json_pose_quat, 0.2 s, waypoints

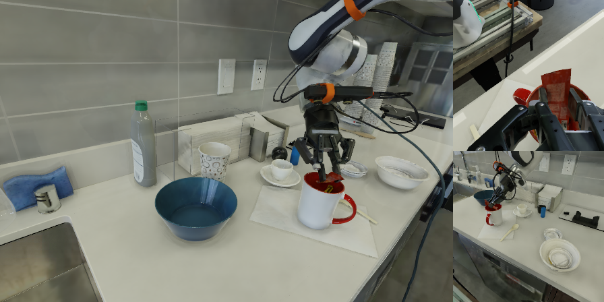R 410 21 131, -61 45 -65, 63 78 -5, 30. Camera 220 506 393, 67 -61 -43, -64 -76 8
{"arm": {"position": [0.410, 0.021, 0.131], "rotation": [0.399, -0.312, -0.855, -0.116], "gripper": 0.030}}

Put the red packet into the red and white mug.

{"arm": {"position": [0.422, 0.026, 0.113], "rotation": [0.387, -0.308, -0.858, -0.137], "gripper": 0.000}}
